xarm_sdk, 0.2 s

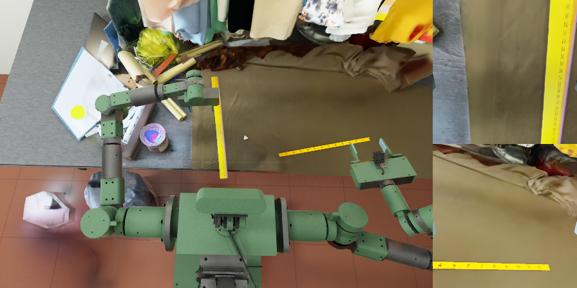R 261 -470 303, 92 0 -40, 12 -95 27, 86. L 477 99 115, 9 -4 -99, 5 -100 5, 86. Camera -28 40 1119, 33 -1 -95, 2 -100 2
right.set_servo_cartesian([260.8, -470.5, 302.8, 146.0, -60.9, 37.8])
right.set_gripper_position(848)
left.set_servo_cartesian([477.4, 99.1, 115.1, 177.4, -5.2, 3.3])
left.set_gripper_position(848)

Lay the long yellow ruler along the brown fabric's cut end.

right.set_servo_cartesian([260.7, -470.6, 303.0, 145.7, -60.9, 38.0])
left.set_servo_cartesian([455.5, 28.4, 42.3, 180.0, -0.3, 5.7])
